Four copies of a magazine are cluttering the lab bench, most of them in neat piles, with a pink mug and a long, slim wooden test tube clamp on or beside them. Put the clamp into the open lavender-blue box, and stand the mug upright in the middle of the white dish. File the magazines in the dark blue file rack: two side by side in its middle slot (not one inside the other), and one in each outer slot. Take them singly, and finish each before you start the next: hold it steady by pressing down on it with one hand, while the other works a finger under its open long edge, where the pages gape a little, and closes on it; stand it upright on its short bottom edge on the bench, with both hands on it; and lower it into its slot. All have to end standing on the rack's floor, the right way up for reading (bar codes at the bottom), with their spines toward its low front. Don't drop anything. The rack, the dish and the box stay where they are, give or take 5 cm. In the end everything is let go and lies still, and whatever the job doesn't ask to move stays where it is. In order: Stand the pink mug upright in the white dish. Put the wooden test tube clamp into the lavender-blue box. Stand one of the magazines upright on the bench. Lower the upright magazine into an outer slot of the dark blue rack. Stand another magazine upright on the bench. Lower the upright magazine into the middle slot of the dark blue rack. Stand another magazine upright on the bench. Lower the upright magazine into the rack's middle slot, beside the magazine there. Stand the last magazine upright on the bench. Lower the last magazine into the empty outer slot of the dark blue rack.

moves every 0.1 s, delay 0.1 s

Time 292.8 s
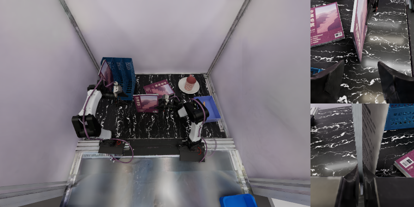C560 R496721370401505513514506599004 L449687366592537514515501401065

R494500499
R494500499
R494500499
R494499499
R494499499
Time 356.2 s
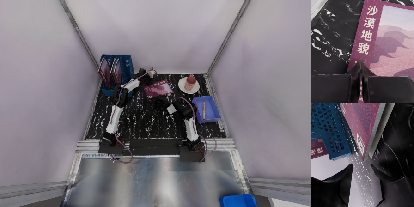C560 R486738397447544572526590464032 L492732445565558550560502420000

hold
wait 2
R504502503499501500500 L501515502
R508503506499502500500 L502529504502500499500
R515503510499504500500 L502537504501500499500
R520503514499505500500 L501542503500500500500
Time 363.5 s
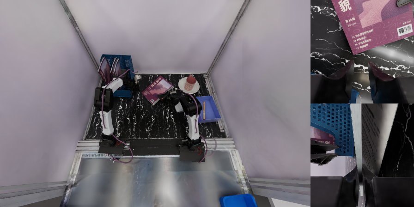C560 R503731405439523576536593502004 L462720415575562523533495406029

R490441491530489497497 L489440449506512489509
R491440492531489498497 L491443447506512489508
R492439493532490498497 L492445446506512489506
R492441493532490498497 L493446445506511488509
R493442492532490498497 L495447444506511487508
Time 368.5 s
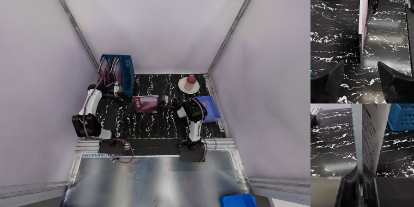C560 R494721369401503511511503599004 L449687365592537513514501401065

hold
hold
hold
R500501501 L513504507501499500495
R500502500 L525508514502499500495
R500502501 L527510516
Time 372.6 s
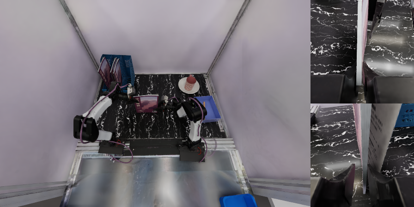C560 R495723369401505511511505599023 L468696369592538513514501401005

R530488493502498501500 L499485498499500500496
R526487494503498501500 L498471497498500500496
R529488495502499500500 L498456497497499501496
R523491496 L498458499
R513493496 L494456505500494500496
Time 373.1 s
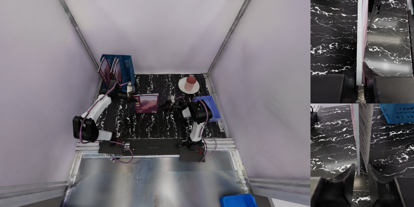C560 R507720369401504513513504599023 L467690368591539512514498401005

R503497493 L489460507499489500496
R501499493 L485454511498484500496
R500498494 L480449518502478500496
R500498495 L474447522505473500496
R500497496 L469454522506469500496
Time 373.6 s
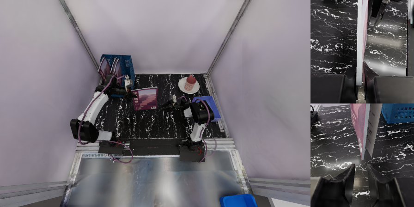C560 R509720369401504512512504599023 L465679371589540520525495403005

R500497497 L467458525506467500496
R500498499 L467461528507466499496
L466463530507465499496
L465464531508465499496
L463463531509464500496
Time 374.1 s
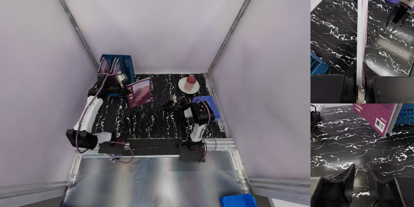C560 R509719368401504511511503599023 L455672376577543547555493417005

L462463531509464500496
L461461531510463500496
L460458532512463500496
L459455532514462500496
L458453531515462499496
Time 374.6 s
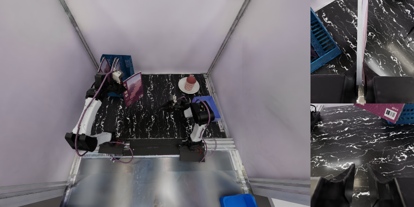C560 R509719368401504511511503599023 L443671383551550570583494444005

L458453530516462499496
L468453525516471499496
L471454523517473499496
L473455522517475499496
L473458522517475499496
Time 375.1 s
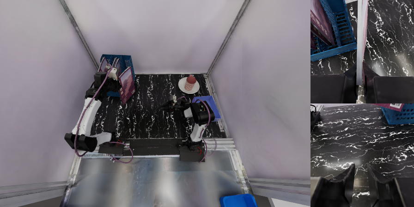C560 R509719368401504511511503599023 L434670387529551581595497468005

L477458521516479499496
L479460520516481498496
L478462521516482500496
L476464522516481501496
L475465523516481502496
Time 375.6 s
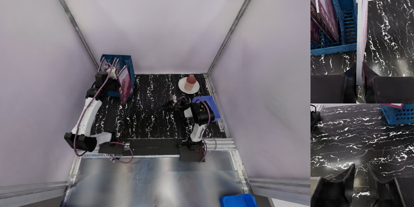C560 R509719368401504511511503599023 L432670388520551584598495480005

L473467524516480503496
L472467523517480503496
L472466521517481504496
L472465520517483504496
L472465520517484505496
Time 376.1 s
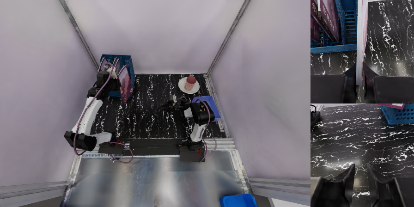C560 R509719368401504511511503599023 L432670389516551584599493485005

L473466520517484505496
L473465520517485505496
L474466520517485505496
L474466519516485505496
L475467518516486505496
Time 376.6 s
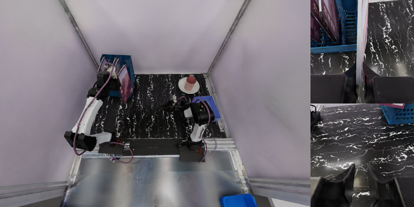C560 R509719368401504511511503599023 L432670390515550585599494486005

L477470516514487504496
L481473513512489503496
L496483505507497499496
L509494499501503497496
L513503496498506497496
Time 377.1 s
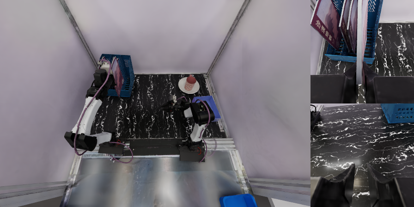C560 R509719368401504511511504599023 L421661396496537593600502504005

L513506494497506497496
L511507494496505497496
L510507495496505498496
L506507495497503498496
L503506497497501499496
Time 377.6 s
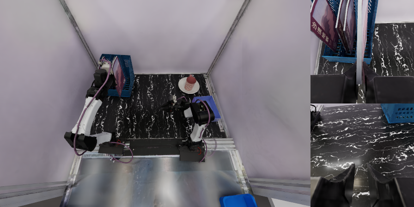C560 R509719368401504511511504599023 L424661395500537593600501500005

L501503498
L500502499
hold
hold
L498499501
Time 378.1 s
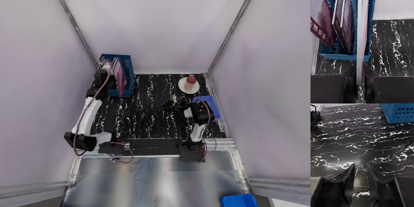C560 R509719368401504511511504599023 L425662394501539592600500498005

L498499501
L499499501
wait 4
L496498516503501500496
L494497531505502499496
L493496539506503499496
L496497548505503500496
L502497549504503501496
L506494548504504501496
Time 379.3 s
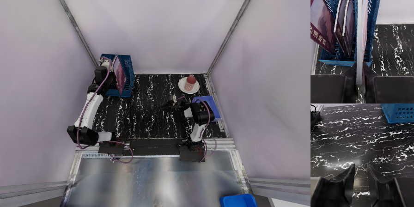C560 R509719368401504511511504599023 L423663404501538592600499499005

L504494550504503500496
L501496549504503499496
L500497547503503499496
L498503547504502498496
L496508547504502498496
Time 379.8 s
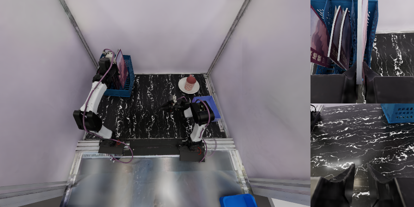C560 R509719368401504511511504599023 L424663422503537593600498498005

L497508540504502498496
L496519529504502498496
L495528518505502498496
L496523510506502498496
L495534505503502498496
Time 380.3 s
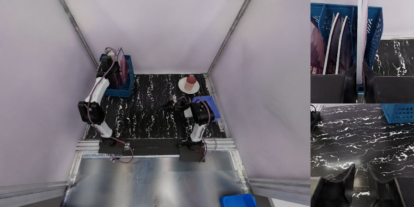C560 R509719368401504511511504599023 L423670433504535593600496497005

L495536503503501498496
L495531503503501498496
L495533502503501498496
L496527502503501498496
L496526502503501498496
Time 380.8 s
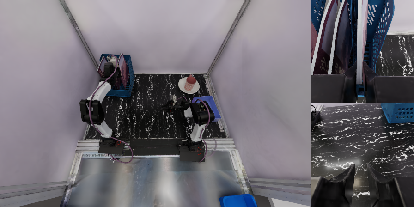C560 R509719368401504511511504599023 L422683433504535594600495497005

L497521502
L497521501
L497521501500501499496
L497525499
L497526499497501499496
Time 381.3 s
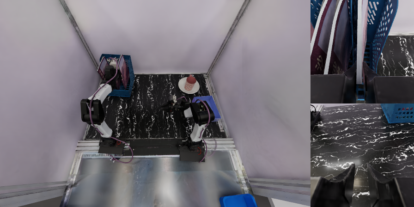C560 R509719368401504511511504599023 L422687434504533594600495497005

L497526498497501499496
L497526499497501499496
L497526498497501499496
L497525498497501499496
L497522498497501499496
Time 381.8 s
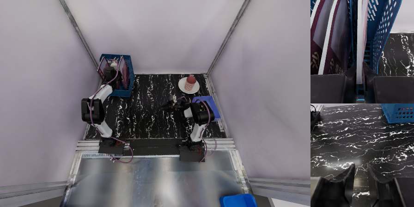C560 R509719368401504511511504599023 L422690433504534594600495497005

L497519498
L497517498
L497517498
L497517498
L498516498
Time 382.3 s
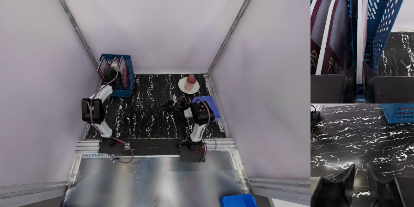C560 R509719368401504511511504599023 L421692433504535594600495497005

L499511499
L501505500
L501505500
L501505500
L501505500
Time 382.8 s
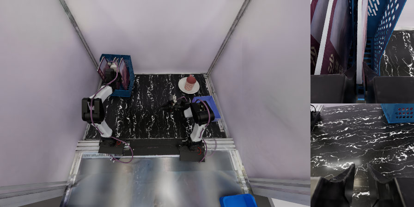C560 R509719368401504511511504599023 L421694433505535593600494497005

L501505500
L501504500
L501504499
L501504499
L500504499
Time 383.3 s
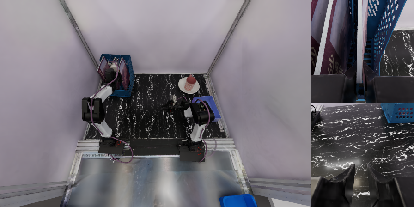C560 R509719368401504511511504599023 L421694433505535594600494497005

L500504499
L500504499499500500517
L501504499499500500517
L500504498498500500515
L499502496
L498500496
L499500496
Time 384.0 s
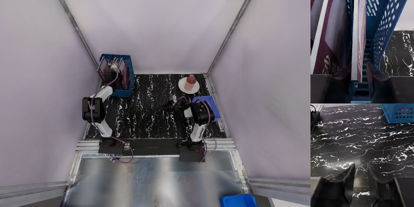C560 R509719368401504511511504599023 L421695434506535594600494496021

L499499497
L498497483
L496494469
L496490457
L496484452501500500500
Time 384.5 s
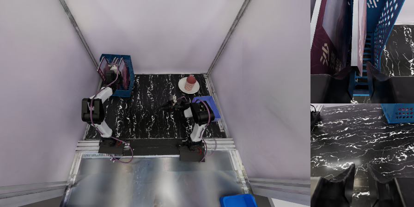C560 R509719368401504511511504599023 L421698428506539592600494497021

L505491460498499502506
L514507465492499503506
L515518475489498503500
L523531480485500504507
L526533484484500504506
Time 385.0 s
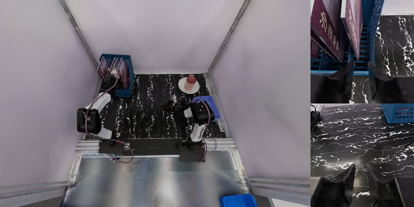C560 R509719368401504511511504599023 L425696415506542590600495495028

L527530488485500505505
L524533497484500505500
L515529506485499505500
L508523511488498505500
L504514509492498504500
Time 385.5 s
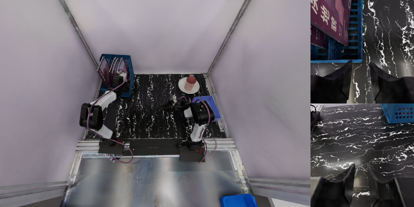C560 R509719368401504511511504599023 L435709412507560580600497493033

L503509509494499503500
L503505510496499503500
L502504514497499503500
L502505512497500503500
L501505511497500503500
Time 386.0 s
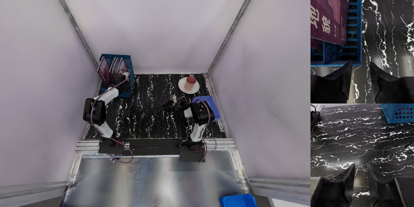C560 R509719368401504511511504599023 L436715415506567574600499493033

L501504510498500502500
L501503511498500502500
L500503511
L500501509
L499499507
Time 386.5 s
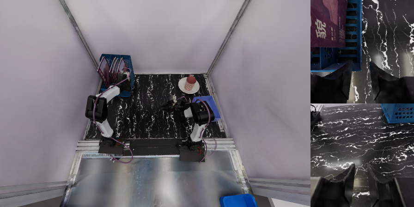C560 R509719368401504511511504599023 L436717417505570572600499493033

L499497505
L499496506
L499496506
L499496506
L499497505
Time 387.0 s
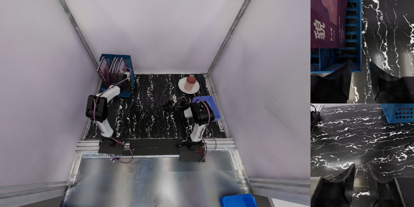C560 R509719368401504511511504599023 L436717418505570571600499493033

L499499503
hold
hold
hold
hold
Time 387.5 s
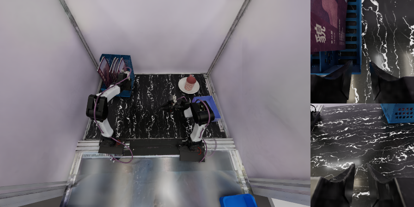C560 R509719368401504511511504599023 L436717419505570572600500493033

hold
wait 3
L501506504
L502514508502500500500
L501524508501500500500
L501529507500500500500
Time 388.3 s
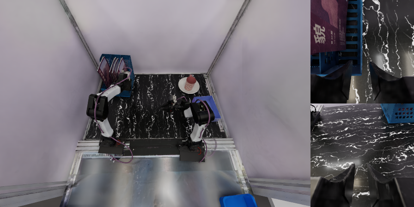C560 R509719368401504511511504599023 L436719419504570571600501493033

L500524503
L500517499
L500510498
L500505498501500500467
L500506497501500500467
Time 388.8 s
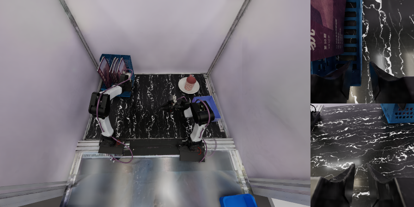C560 R509719368401504511511504599023 L436724421504570571600501493022

L499506497500500500479
L499507496
L500506497
L500506496
L503506493
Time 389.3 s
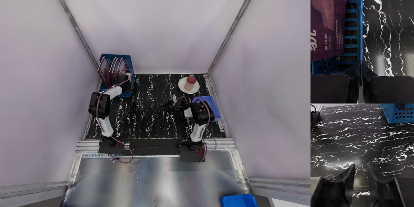C560 R509719368401504511511504599023 L436724421504570572600501493003

L505506489
L507506485
L509506481
L511507478
L513507476496500500498
L514507475496500500498
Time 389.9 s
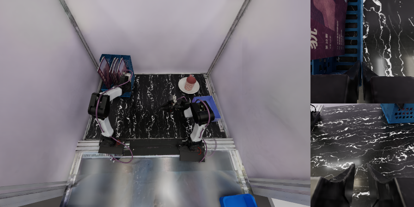C560 R509719368401504511511504599023 L437724421503567574600502494003

L513507475495500499498
L513507475494501499498
L514507475494502499498
L513507475494502499498
L512507476494502499498
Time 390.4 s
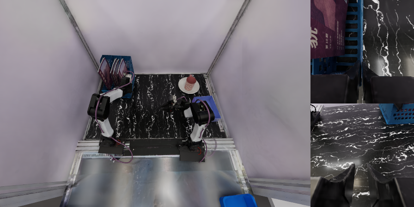C560 R509719368401504511511504599023 L438724418502566575600502495003

L511508478494502499498
L510507481494502500498
L509507481493502500498
L509507481493502500498
L509507481493502500498
L508507482494502500498
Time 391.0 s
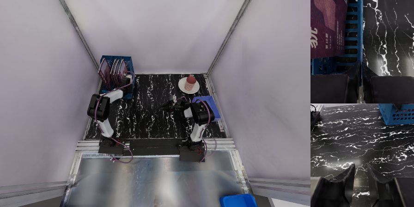C560 R509719368401504511511504599023 L440724417502566575600502496003

L504507484494502500498
L502507488495502500498
L499507492495502500499
L498506495496502501499
L498506495496502501499
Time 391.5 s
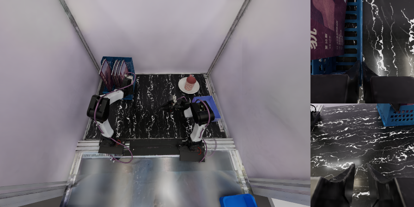C560 R509719368401504511511504599023 L442724414503567574600501495003

L498506495496502501499
L499505496497502500499
L499505497497501500499
L498505498
L498505498
L499504498
L499504498
L499504498
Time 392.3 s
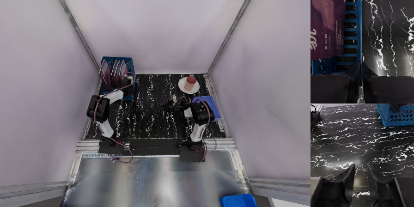C560 R509719368401504511511504599023 L442724414504568573600501494003

L499504498
L499504498
L499504498
L499504499
L499504499
L499504499
L499504499
L500504499
L499504499
L499504499
L500503499
L500503499499500501530
L499503499499500501530
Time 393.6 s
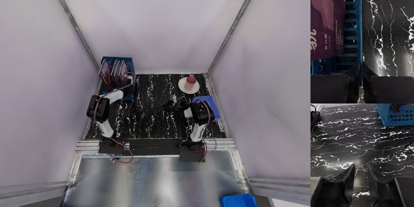C560 R509719368401504511511504599023 L442724414504569573600501494004

L499502500500500501525
L494501503502497502500
L492501504502495502500
L492501504502495502500
L492501504502495502500
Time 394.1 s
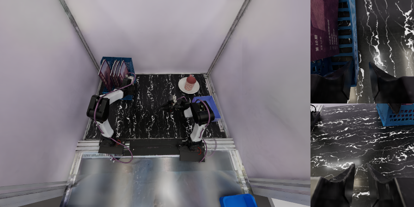C560 R509719368401504511511504599023 L444725412509570571599499489031

L493491498501495503500
L493482493499495503500
L494468493500495502500
L495454493503495501500
L496441486510492500509
L497430480518490498509
L499422475525488497517
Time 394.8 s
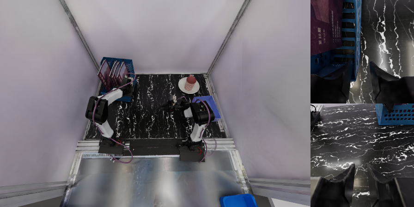C560 R509719368401504511511504599023 L441723404502578563600504491037

L497421471528487496511
L498424472529488495518
L501423478531489493511
L503433495529491492508
L503443509525491492500
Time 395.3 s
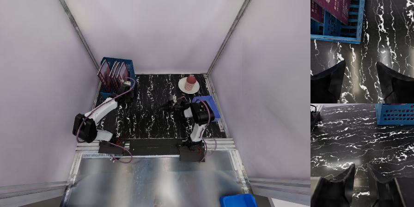C560 R509719368401504511511504599023 L440708384497570572600508496061

L503455521522492492500
L504462523519493492500
L507461524520494492500
L507460524520495491500
L508461524519496491500
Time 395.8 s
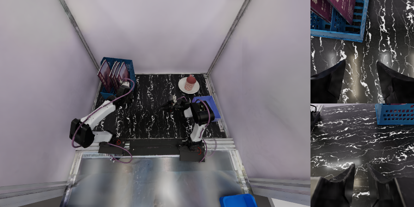C560 R509719368401504511511504599023 L439705382493567574600509500061

L509462523518497491500
L510465521517498491500
L510470520514499493500
L510476517512500494500
L509482514509501495500
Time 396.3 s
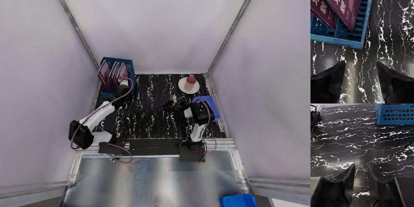C560 R509719368401504511511504599023 L439699385493559580600506505061

L507488510506501496500
L505493506503501498500
L503496503
L502499501
L501503499
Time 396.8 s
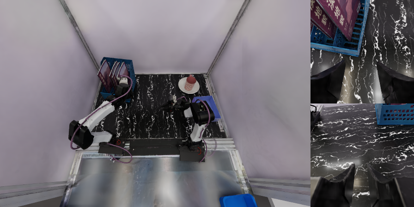C560 R509719368401504511511504599023 L441695389495553585600501505061

L500505498
L500505498
L500505499
L500505499
L500504499
L500504499
L500504499
L499503499
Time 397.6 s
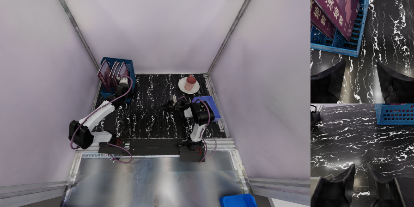C560 R509719368401504511511504599023 L441695389495553585600501505061

L499502499
L499502498
L499501499
L499501499
hold
hold
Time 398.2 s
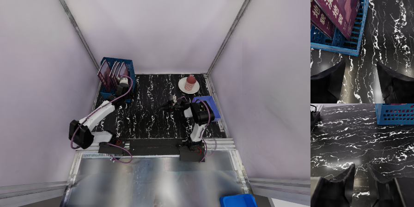C560 R509719368401504511511504599023 L441695388495554584600502504061

hold
hold
hold
hold
hold
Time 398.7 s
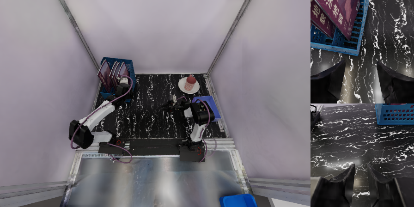C560 R509719368401504511511504599023 L441696388495554584600502504061

hold
hold
hold
hold
hold
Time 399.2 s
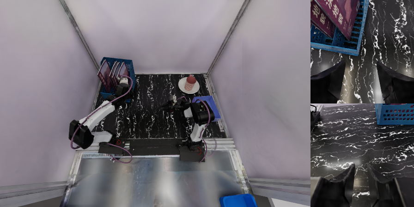C560 R509719368401504511511504599023 L441696388495554584600502504061

hold
hold
